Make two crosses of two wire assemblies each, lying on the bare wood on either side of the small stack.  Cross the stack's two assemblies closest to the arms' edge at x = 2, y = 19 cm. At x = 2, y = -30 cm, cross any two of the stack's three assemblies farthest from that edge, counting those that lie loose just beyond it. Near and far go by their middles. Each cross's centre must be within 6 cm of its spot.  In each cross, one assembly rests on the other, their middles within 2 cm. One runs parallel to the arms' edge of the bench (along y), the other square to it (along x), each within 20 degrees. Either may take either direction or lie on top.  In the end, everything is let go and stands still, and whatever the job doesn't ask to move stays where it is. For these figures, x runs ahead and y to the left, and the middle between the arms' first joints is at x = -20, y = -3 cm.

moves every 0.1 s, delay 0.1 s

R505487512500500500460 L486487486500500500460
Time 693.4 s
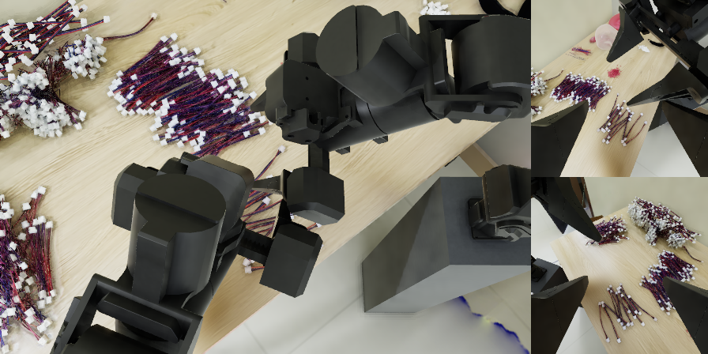C570 R498630308424565500501502600087 L496627299528563573593500464085

R509473525500500500460 L472472471500500500460
R512465532500500500460 L464464463501500500460
R511466530500500500470 L465465463501501500469
R507480517500500500491 L480480478500501500491
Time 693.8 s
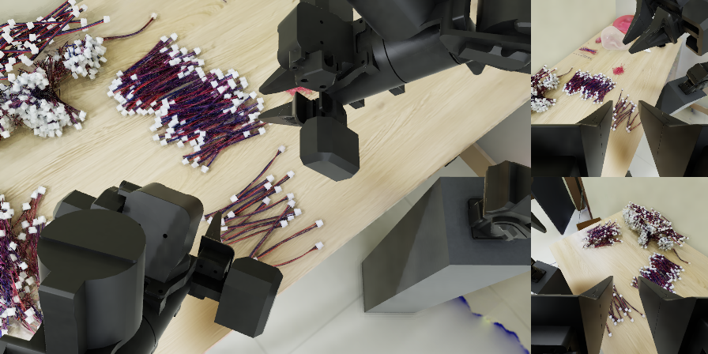C570 R501620318424565500502502600026 L485617288527563573594500465025

R502493505 L494493492
hold
hold
hold
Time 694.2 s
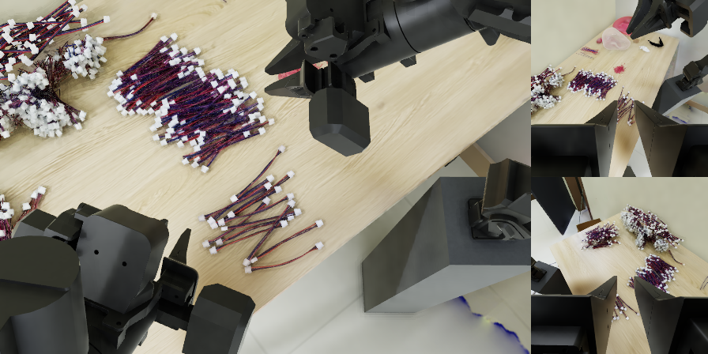C570 R502617320424565499501502600019 L482613284528563573593500464018

hold
R498503502501499499500
R495512503503497496500
R490525507506495491500
R487539509509492487500
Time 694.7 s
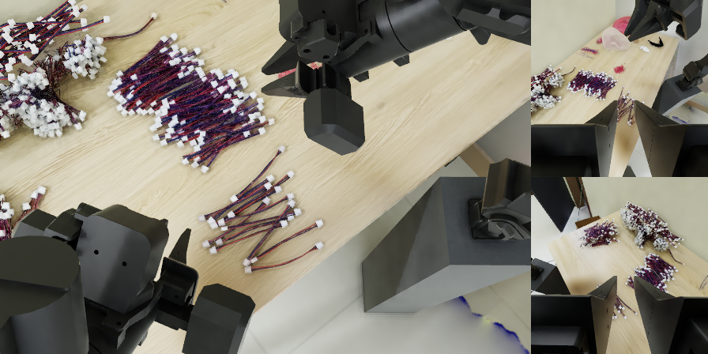C570 R500620322426568499499500600019 L482613284528563573593500464018

R486550511511489483500
R488559511512486479500
R491564511512483477500
R495569511511481476500
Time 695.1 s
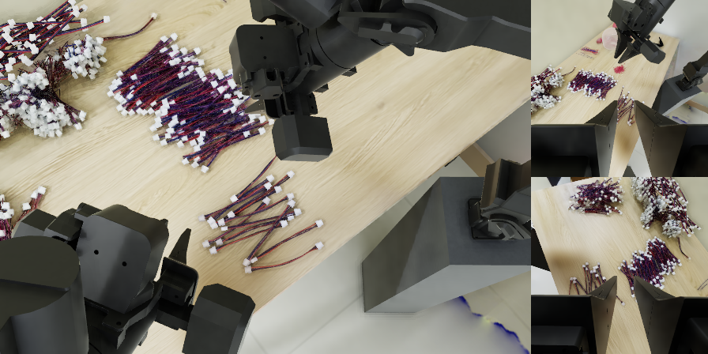C570 R495641326445583500480487597019 L482613284528563573593500464018

R499569509510479476500
R505569508508478476500
R509564506506477477500
R512557505504478479500
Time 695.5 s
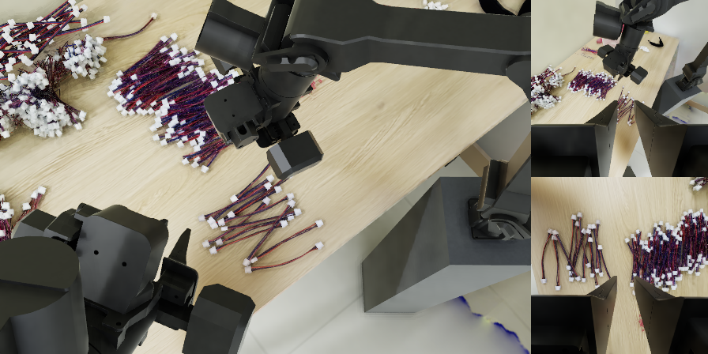C570 R496668329475597499448487584019 L482613284528563573593500464018

R514549503502480481500
R514541502501483484500
R511530501500487488500
R507517501500493493500
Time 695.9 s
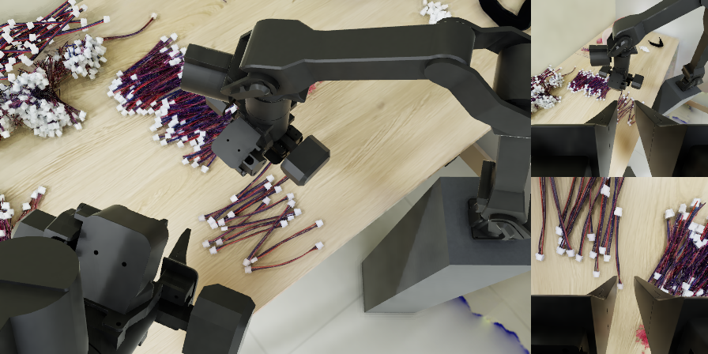C570 R502687331499600499426500567019 L482613284528563573593500464018

R503506500500497497500
hold
hold
hold
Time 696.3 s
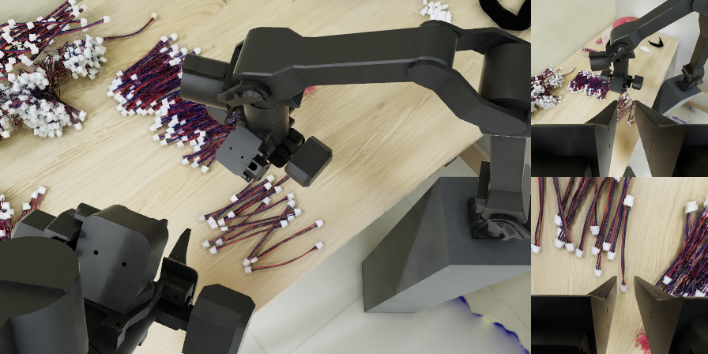C570 R503689331504600498423504564019 L482613284528563573593500464018

hold
R499502500
R500504499
R500505499
R500504498
R500504499500501501500
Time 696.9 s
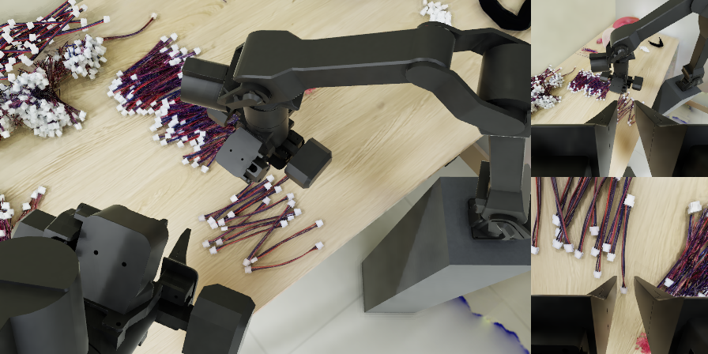C570 R503691330504600498423504564019 L482613284528563573593500464018

R500505498
R500505498
R499505498
R500504499
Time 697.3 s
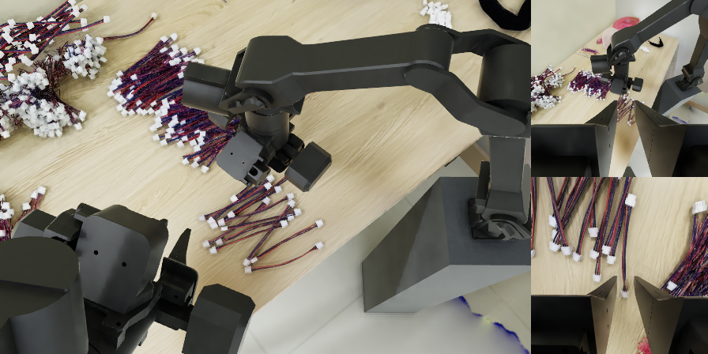C570 R503692330503600499423503564019 L482613284528563573593500464018

R500503499
R500504499
R500505500
R500505500
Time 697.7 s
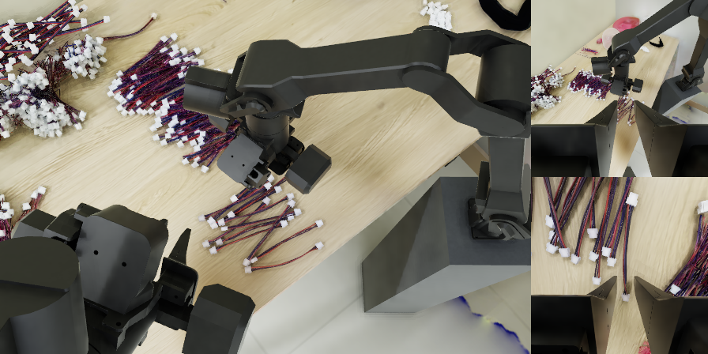C570 R503694330503600499423503564019 L482613284528563573593500464018

R500505500
R500505499
R500505500
R500505500
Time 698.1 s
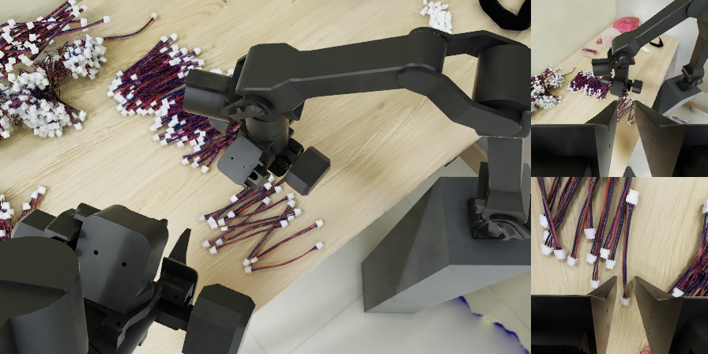C570 R503696330503600499423503564019 L482613284528563573593500464018

R500505499
R500505500
R500500500
R500500500
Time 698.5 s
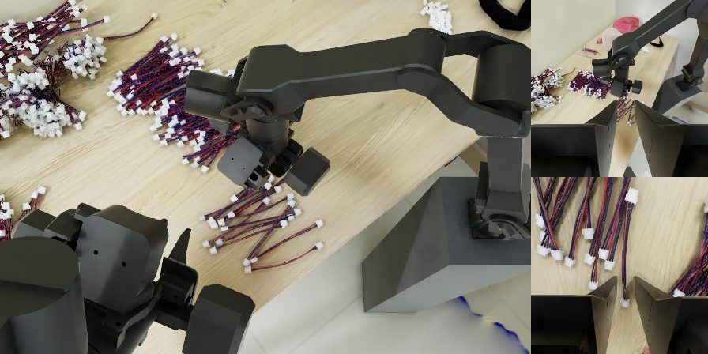C570 R503696330502600499423502564019 L482613284528563573593500464018

R500500500
hold
hold
R501501499500500501491
R501502498500500501491
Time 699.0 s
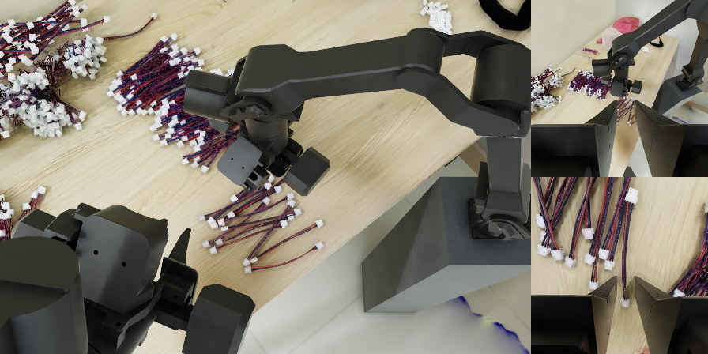C570 R503696330502600499423502564015 L482613284528563573593500464018

R502502499500500500489
R501501499500500499494
R502501499
hold
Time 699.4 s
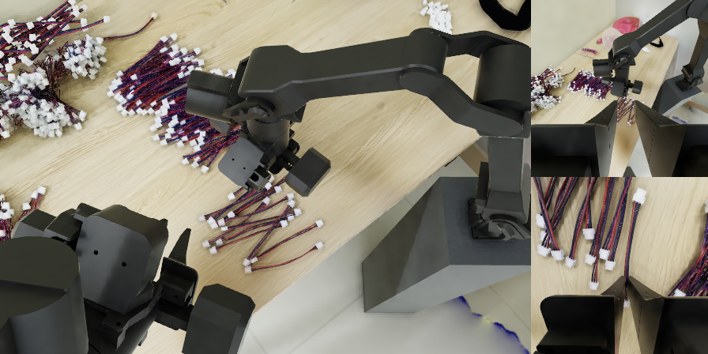C570 R503696330502600499423502564002 L482613284528563573593500464018

R501495499
R501488499
R501476501
R502467501
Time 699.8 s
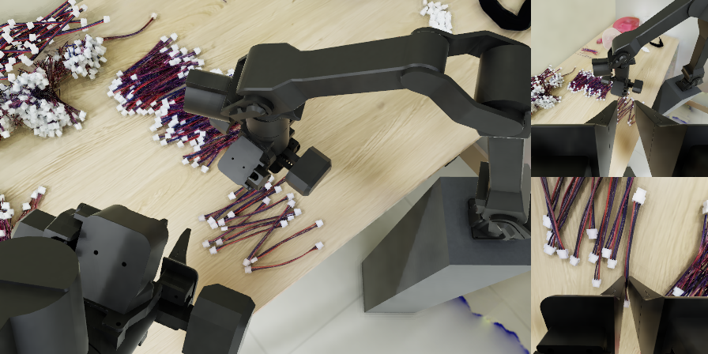C570 R504694329503600499423503564002 L482613284528563573593500464018

R510466504
R518469506
R513482505
R505493501
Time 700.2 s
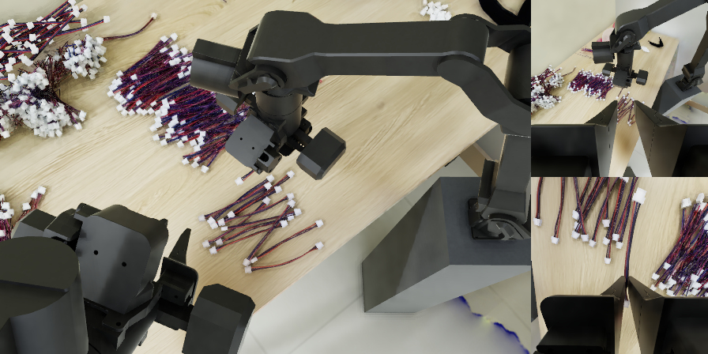C570 R508681331503600499424503565002 L482613284528563573593500464018

hold
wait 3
R504500504
R517503516500502500499
R536507531500504500499
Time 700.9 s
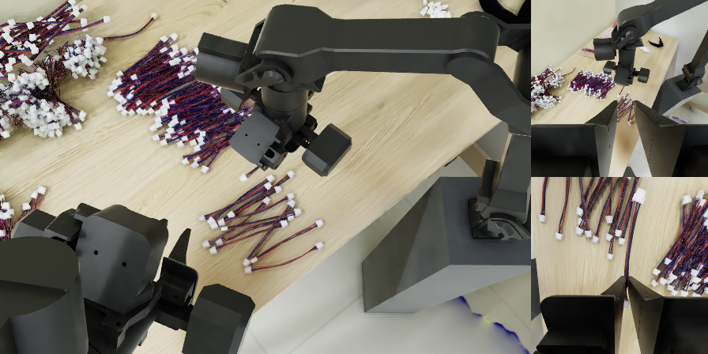C570 R510681333503600499424503565002 L482613284528563573593500464018

R553510538500505500499
R564513537500506500499
R570516530500506499499
R569517521500506500499
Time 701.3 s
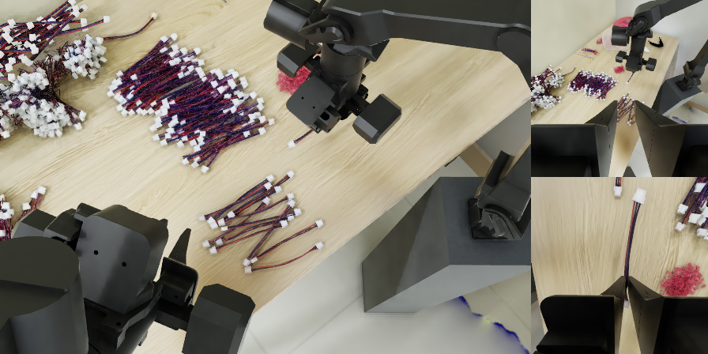C570 R527684345502600498428503570002 L482613284528563573593500464018

R561516511500506500499
R548514503500504500499
R529509500
R512503500
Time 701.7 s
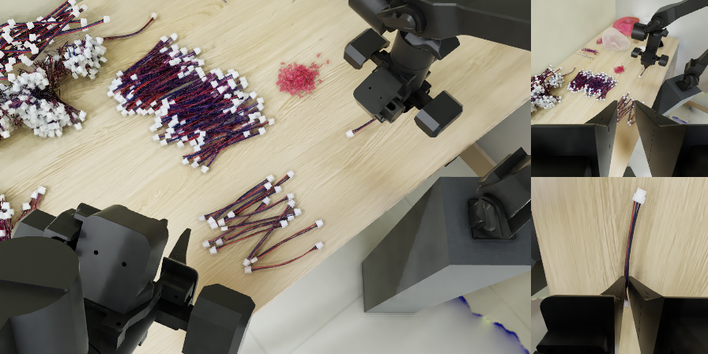C570 R552690351502600497434503575002 L482613284528563573593500464018

hold
hold
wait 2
L502504503499501501500
L507517511495504504500
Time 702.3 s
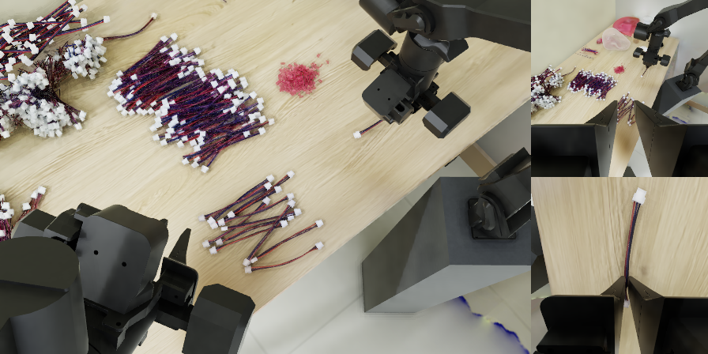C570 R554691351501600497434503575002 L482613284528563573593500464018

L515534520490508509500
L521553526485513515500
L527568526482517518500
L531579522479521520500
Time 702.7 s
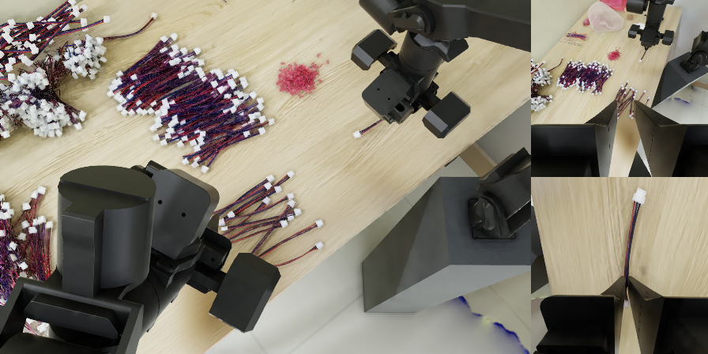C570 R554691351501600497434503575002 L488629292527577558587506451018

L533587514478523521500
L531589504479525522500
L527587493479525521500
L521578487481524519500
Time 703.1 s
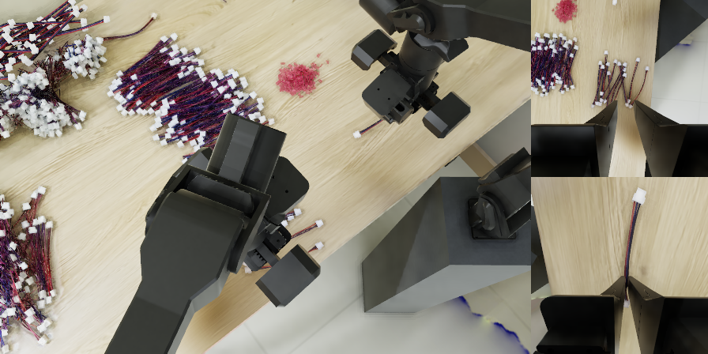C570 R554691351501600497434503575002 L501663296515596523564508423018

L515566484484521516500
L509551485488516512500
L504530490493510507500
L501512495497504503500
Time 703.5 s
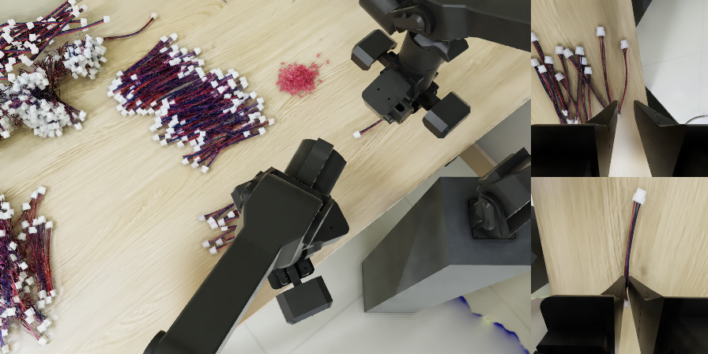C570 R554691351501600497434503575002 L507688290500600500540501408018

L500502499
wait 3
R499502500 L501502500
R499503500 L502504499499501500500
R500503499 L501504500
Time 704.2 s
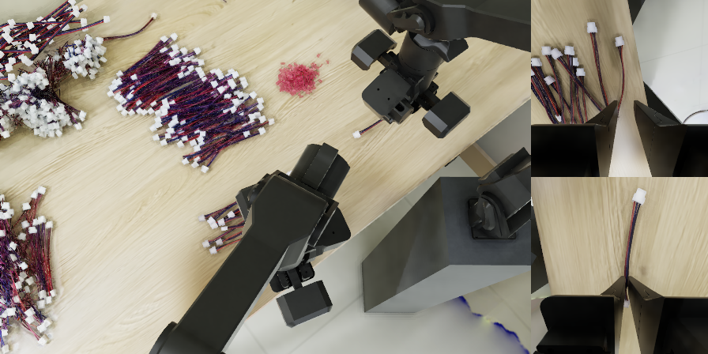C570 R554691351501600498434503575002 L507690290498600499538500408018

R501503500 L501505500500502500500
R500504500 L501505500
R500504500 L502505500
R500503500 L502504500499501500500
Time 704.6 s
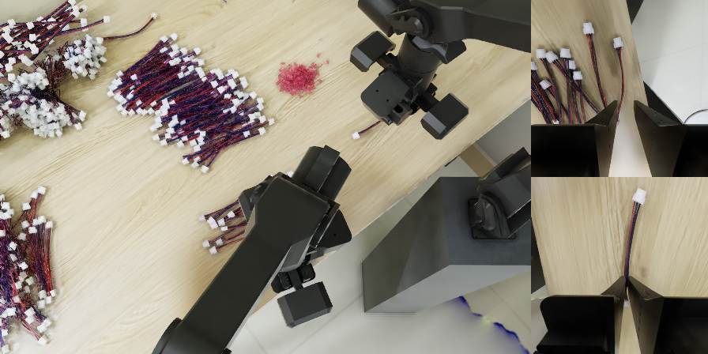C570 R554692351501600498434503575002 L507691290498600499537500407018

R500503500 L501504500499502500500
R500503499 L502504501
R501502499 L501503500
R501503500 L501502500
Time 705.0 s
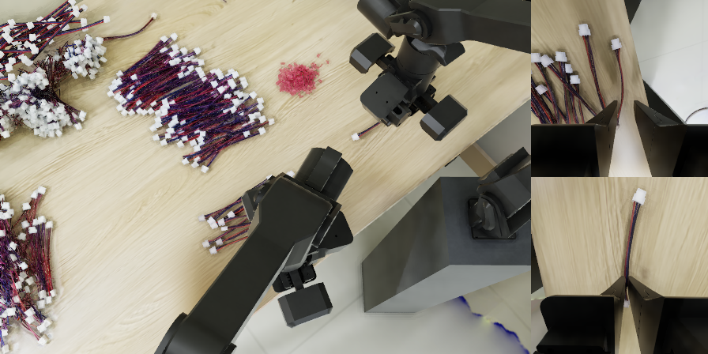C570 R554693351501600497434503575002 L508693290497600498535499406018

R501504500 L500503500
R500505500 L501503500
R500505499 L500504500
R500505499 L500503500
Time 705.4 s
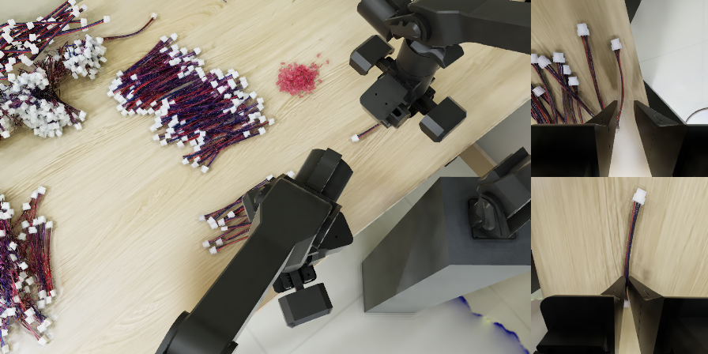C570 R554695351501600498434503575002 L508694290497600498535499406018

R500505500 L500503500
R500503500 L500503500
L500504500
L500505500
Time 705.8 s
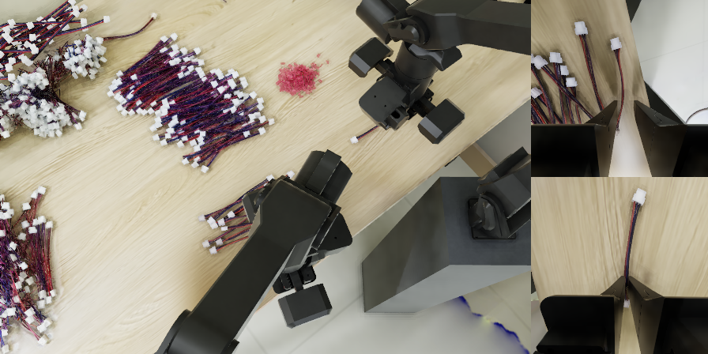C570 R554696351501600498434502575002 L508695290497600498535499406018

L501505500
L500505500
L500505501
L500505500
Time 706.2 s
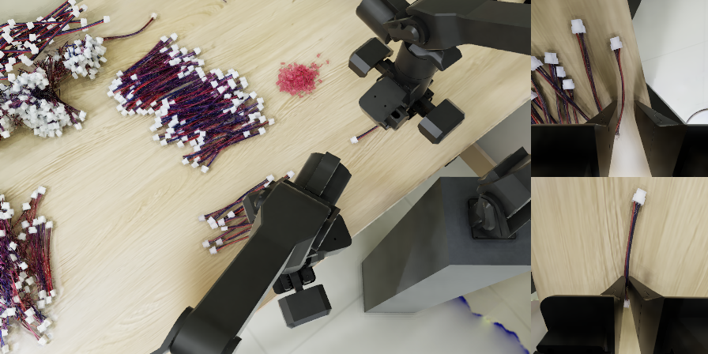C570 R554696351501600498434503575002 L508697290498600498535499406018

L500500500
L500500500
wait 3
R500500500500500500515 L500501500500500500491
R500500500500500500515 L500501499500500500491
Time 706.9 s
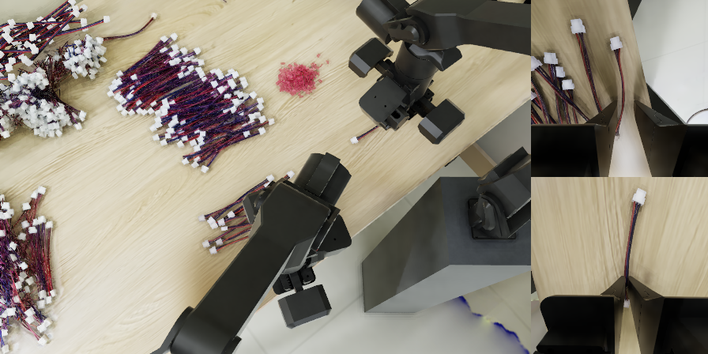C570 R554696351501600497434503575003 L508697290498600499535500406016

R500500500500500500513 L500502499500500500487
L501502498
L500502498
L500501498
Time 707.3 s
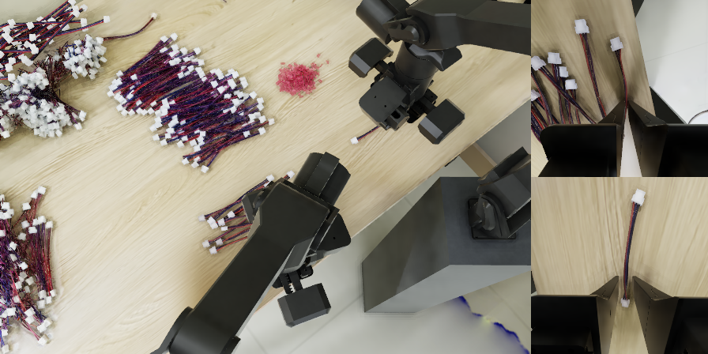C570 R554696351501600497434503575015 L508697291498600500535500406002

R499493500 L500495498
R499487500 L501488498
R498476500 L500476499
R497468499 L497467500
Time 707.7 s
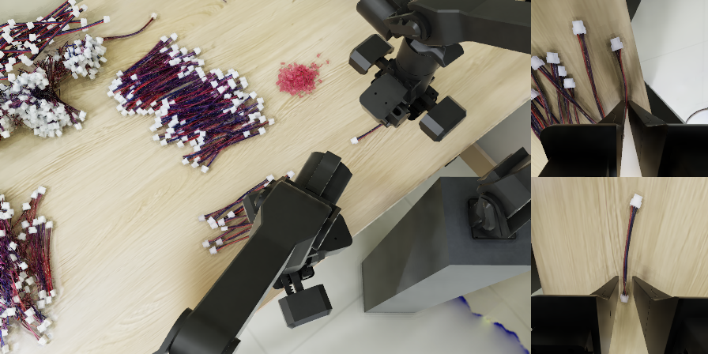C570 R554693351501600498434502575015 L508695290497600498535499406002

R489466496 L489466498
R484469491 L482469496
R488482494 L487482497
R496494498 L496493499
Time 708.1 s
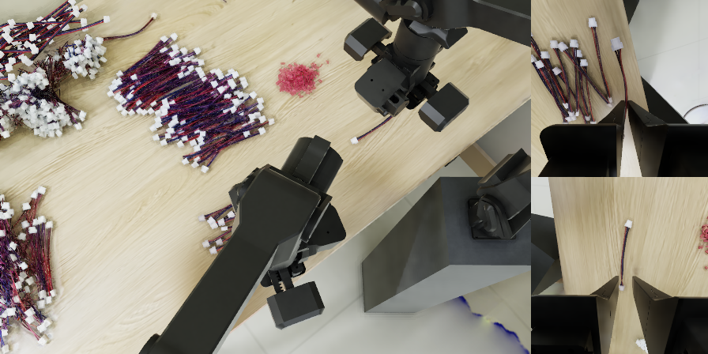C570 R550680349501600497434503575015 L503683289497600498535499406002

hold
hold
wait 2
L495500501
L481502503501498500498
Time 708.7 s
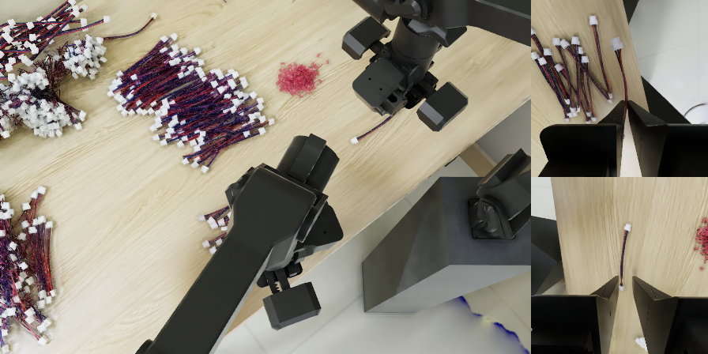C570 R549680349501600498434503575015 L503682288498600498535499406002

L461504504500495500498
L444507502500493500498
L433510496500492500498
L428512489501491500498
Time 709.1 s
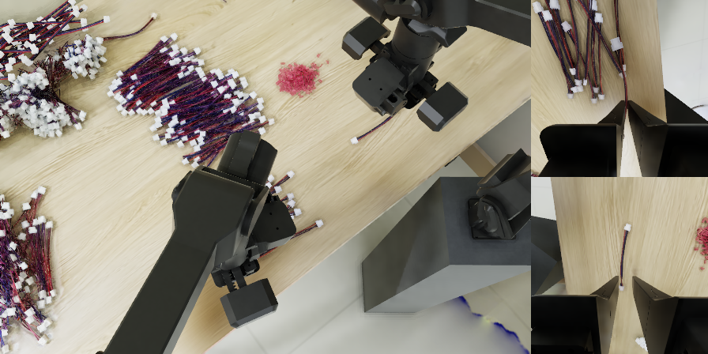C570 R549680349501600498434503575015 L486684289498600498542499409002

L429513481501491500498
L435514474500491500498
L445514471500492500498
L456513471500493500498
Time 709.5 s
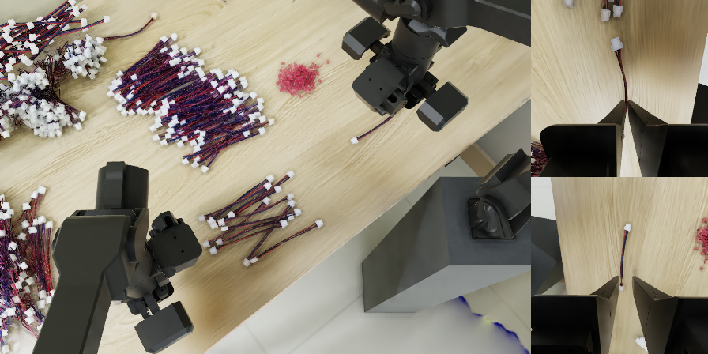C570 R549680349501600498434503575015 L459689280499600498553499415002

L468510475500494500498
L482506484500497500498
L494502494
hold
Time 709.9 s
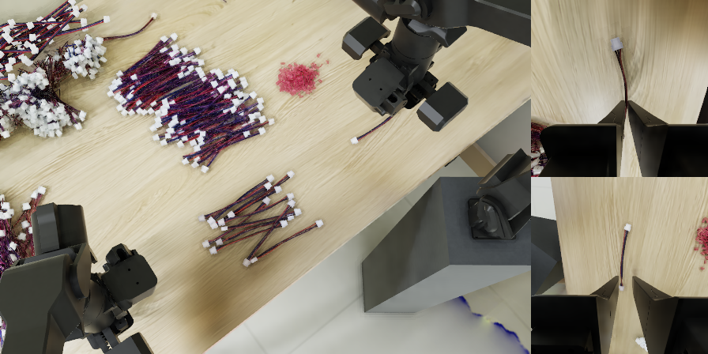C570 R549680349501600498434503575015 L448692271499600498558499419002

hold
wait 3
R496500500
R486501499
R472502497500502500500
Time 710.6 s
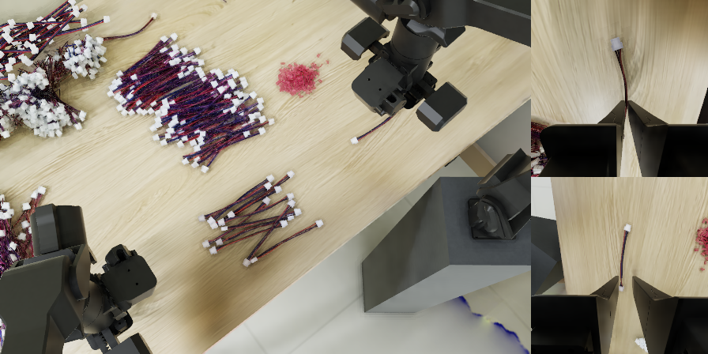C570 R548680349502600497434503575015 L448692271499600499558499419002

R460504493500503500500
R450506488500503500500
R444508481500503500500
R442511474500504500500
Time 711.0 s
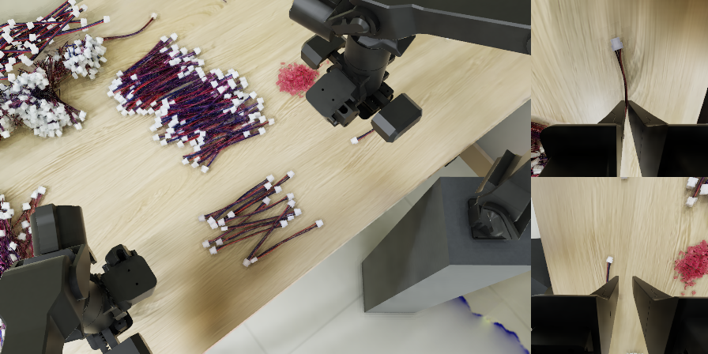C570 R532682345503600498436503577015 L448692271499600499558499419002

R444513467500504500500
R449514463500503500500
R457512464500503500500
R468510470
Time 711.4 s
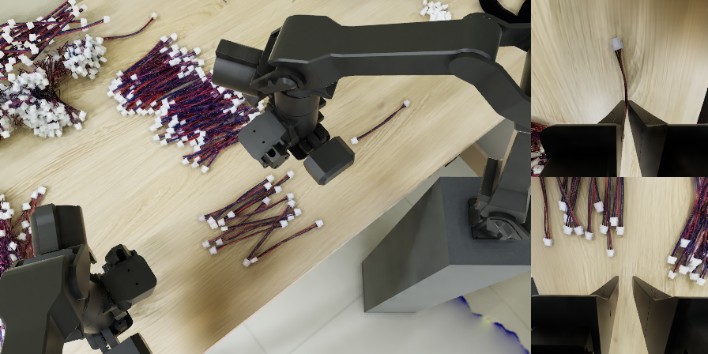C570 R511688331504600498440504580015 L448692271499600499558499419002

R482507481
R493503493
R498500499
hold
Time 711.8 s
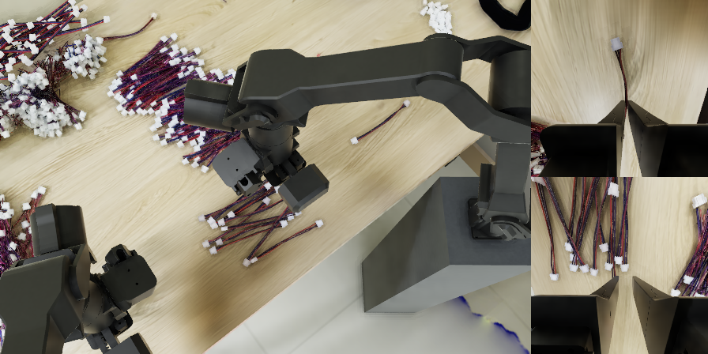C570 R505690325504600499441503581015 L448692271499600499558499419002

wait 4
R499501500 L500502500
R499503500 L499504500
R499503499500501500500 L500505500
R499504499 L500505500
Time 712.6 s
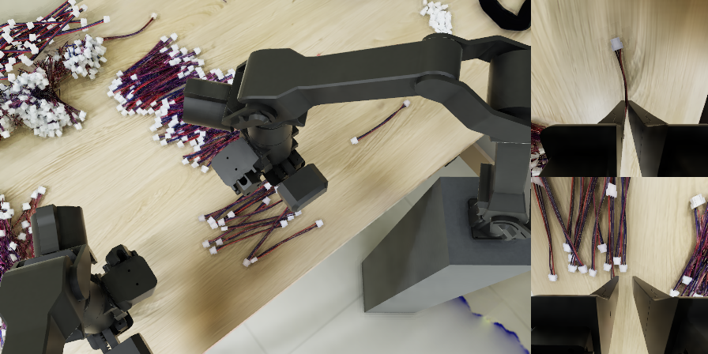C570 R504691325504600499441503581015 L448693271499600499558499419002

R499504499 L500505500
R500504499 L500504500
R500503499 L500504500
R499503499501500501500 L500504500
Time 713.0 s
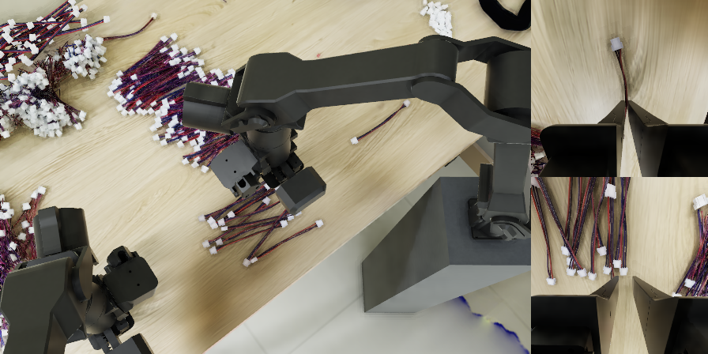C570 R504692324504600499442503581015 L448695271499600499558499419002

R499504499 L500505499
R500504500 L500505499
R499504500 L499504500
R499504500 L500504500
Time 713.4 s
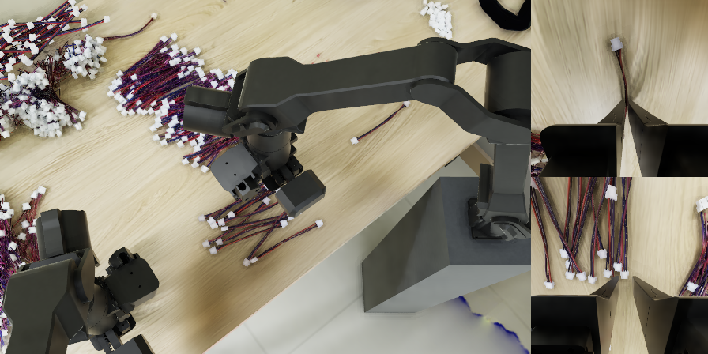C570 R504693324503600499442502581015 L448696271499600499558499419002

R500502499 L500502500
hold
hold
hold
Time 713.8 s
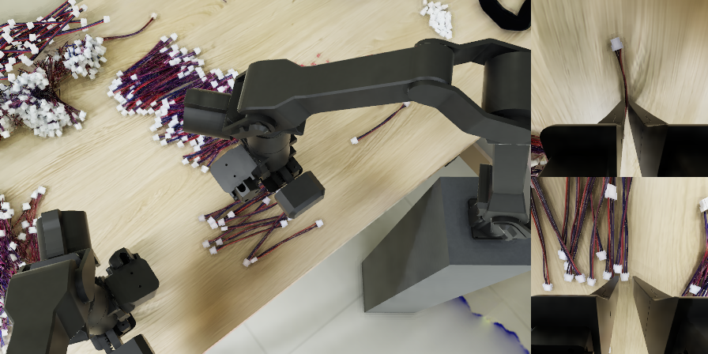C570 R504694323503600499442503581015 L448697271499600499558499419002

hold
R500502501500499500500
R501504501500498500500
R500505500
R500505500
R500504500
R500504500
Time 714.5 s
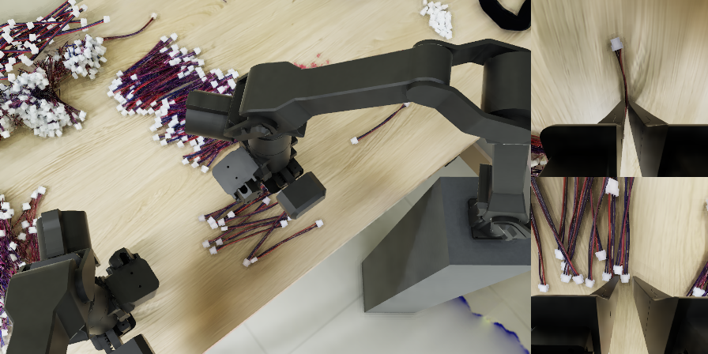C570 R504696324502600499440502580015 L448697271499600499558499419002

R500505500
R500505500
R500500500
R500500500
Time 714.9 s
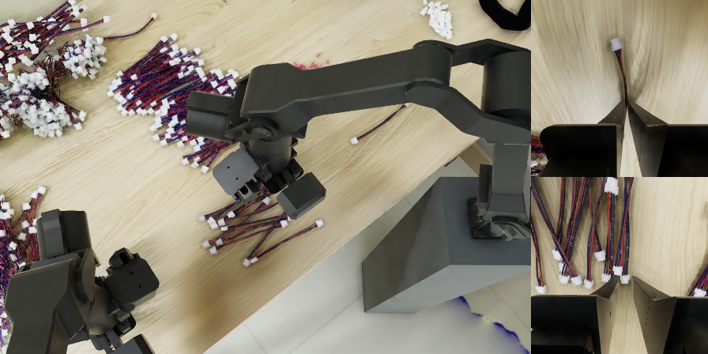C570 R504696324502600499440502580015 L448697271499600499558499419002

R499500500
R500499500
R500498500
hold
hold
